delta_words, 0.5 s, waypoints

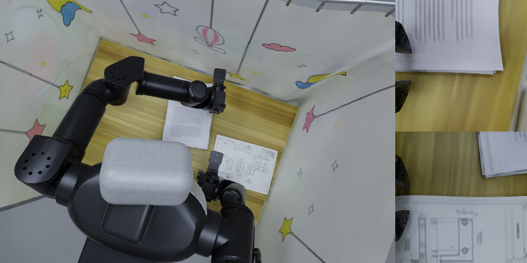R 49 1105 -119, 3 100 8, 96 -1 -27, 32. L 70 1098 179, 0 100 0, 99 0 -15, 35. Camera 1125, 0 100 7, 100 0 0

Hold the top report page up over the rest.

R down 2 cw 1 open 1 L up 3 tipaway 0 close 24
